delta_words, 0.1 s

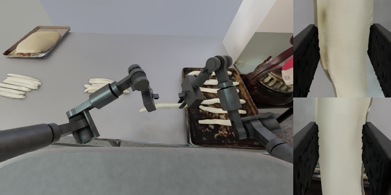R 201 659 426, -24 97 -2, -8 0 100, 28. L 32 663 420, 27 96 6, 18 1 -98, 32. Base. Camera 808, -1 81 59, 100 1 0

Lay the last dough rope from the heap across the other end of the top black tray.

R right 0 tipaway 0 close 2 L right 0 tipaway 0 close 2 B499490489
